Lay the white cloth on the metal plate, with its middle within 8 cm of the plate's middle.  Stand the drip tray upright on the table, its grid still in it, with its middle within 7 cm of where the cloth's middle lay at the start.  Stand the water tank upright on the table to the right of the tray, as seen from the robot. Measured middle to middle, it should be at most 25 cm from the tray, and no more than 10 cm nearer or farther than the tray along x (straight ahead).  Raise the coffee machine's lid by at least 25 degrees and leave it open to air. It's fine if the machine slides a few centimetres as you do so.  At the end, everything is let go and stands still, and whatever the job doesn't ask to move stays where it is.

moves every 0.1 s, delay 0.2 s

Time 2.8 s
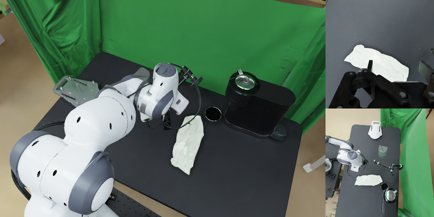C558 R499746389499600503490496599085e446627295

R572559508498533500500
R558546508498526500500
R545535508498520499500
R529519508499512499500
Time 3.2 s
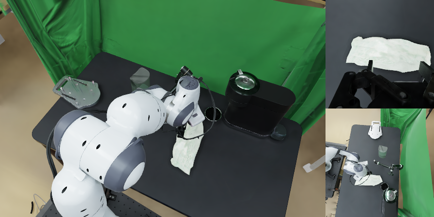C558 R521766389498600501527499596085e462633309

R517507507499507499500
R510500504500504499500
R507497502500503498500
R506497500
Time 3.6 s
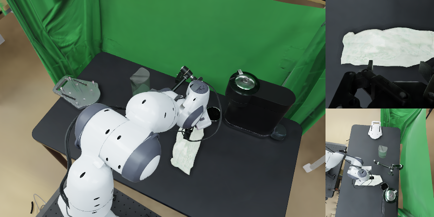C558 R527772390498600501536500593085e468637314

R505498500
R505498499
R504499499
R502500499
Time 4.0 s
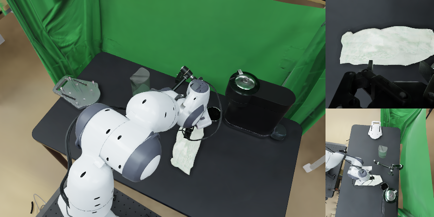C558 R528771391499600501537500593085e468637314

hold
hold
hold
R500507500500500500460
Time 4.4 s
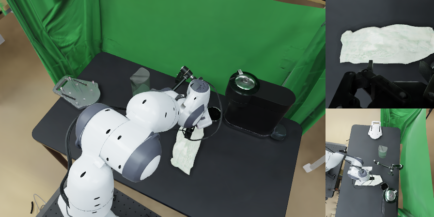C558 R528771391500600501538500593085e468637314

R500514500500500500460
R501534501500500500460
R502552501500500501460
R501567501499500501466
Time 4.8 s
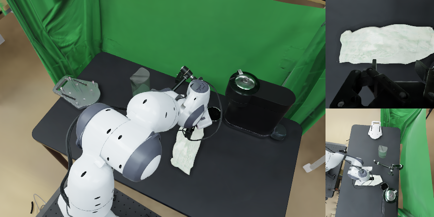C558 R529773391500600501538499593063e470639316

R501574501499500501476
R501564502499500500485
R502551504500500500495
R502535506
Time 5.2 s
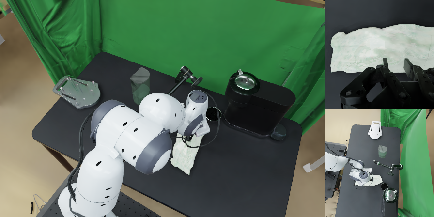C558 R528789390499600501538500593031e476644322

R503525506
R502514505
R502508504
R502506503
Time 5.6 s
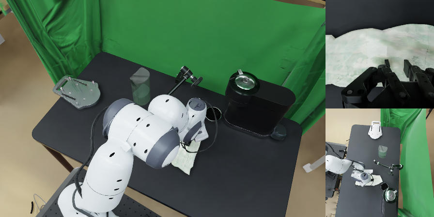C558 R528800390499600501538500593029e480650327

R501506503
R501506502
R501506502
R501506502499500500472
R501506502500500500472
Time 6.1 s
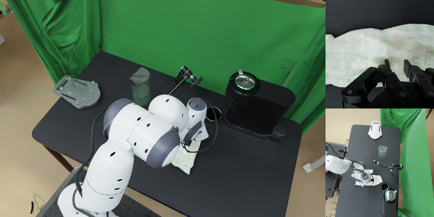C558 R529800391499600501538500593029e481651327

R500506501500500500475
R499505499500500500484
R498504499499500500493
R498504499499500500493
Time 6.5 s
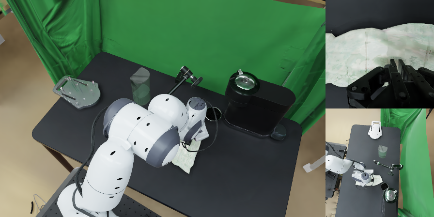C558 R529801391500600501538499593008e480651328

R498504499500500501493
R498504499
R498504499
R498504499
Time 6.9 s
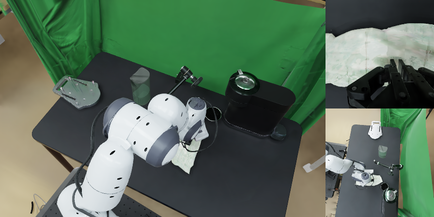C558 R529801391500600501538499593008e480651328

R498504499
R498504499
R498504499
R498504499
R498504499
R498504499
R498504499
R498504499
R498504499
R498504499
R498504499
R498504499
R498504499
R498504499
R498496499
R498487499
R497463499
R497440498
R491414497500497501493
R484395496499494501493
R470387495500486502493
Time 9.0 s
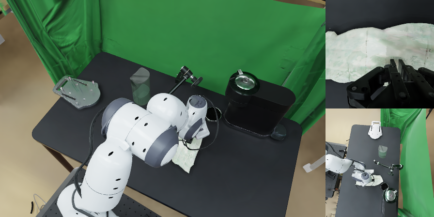C558 R531796393501600502538498593008e478649326

R459388493501480502493
R439404490501475502493
R423419488502473502493
R407445487501472502493
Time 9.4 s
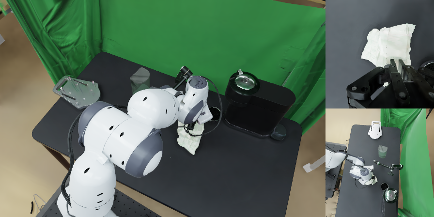C558 R528767397503600503527496596008e467638316

R397465487501472502493
R393480489501473502493
R394488491501473501493
R399490499502474500493
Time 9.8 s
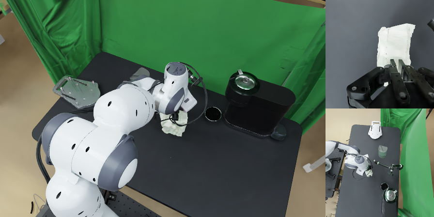C558 R501752400502600506499494600008e453630304

R404490506503474500493
R409490515504474500493
R413490522504473500493
R417491530504473500493
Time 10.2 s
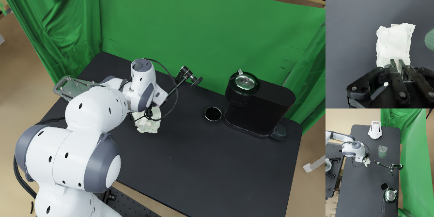C558 R475751404501600507478493597008e445628301

R421492537503473500493
R425493547503473500493
R429495554502473499493
R432497559502473499493
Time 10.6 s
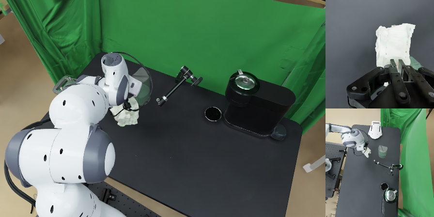C558 R445749416499599512452489587008e442629305

R433498562502474499493
R433498563501474499493
R433497564501474499493
R432498563500474499493
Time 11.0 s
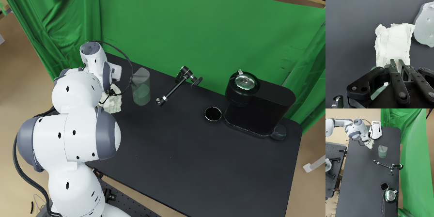C558 R424749434497599516432486572008e443634318

R432498563499473498493
R435508559499475498493
R437518556499477498493
R447535545498484499493
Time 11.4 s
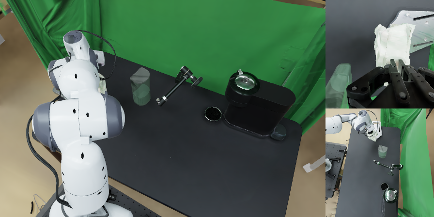C558 R403750452495598518417485554008e442645334

R456548537498489499493
R463555530498493499493
R465556527498496498493
R462549526499497498493
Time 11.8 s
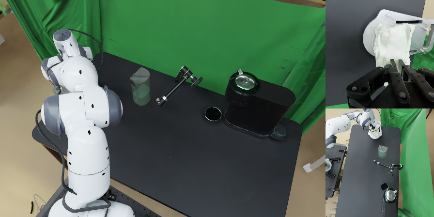C558 R387765463492598517411486544008e437660349

R459542528
R456534529
R456529530
R465520527
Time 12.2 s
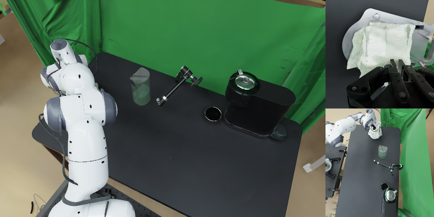C558 R377781468492599515410487541008e430674357

R473513523
R484508516
R491507510
R496507506
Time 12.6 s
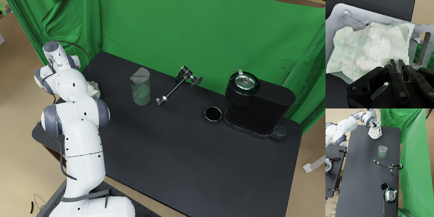C558 R365787474494598516410487541008e422689361

R499507502
R501507500498500500533
R502507498498500500533
R502507497498500500532
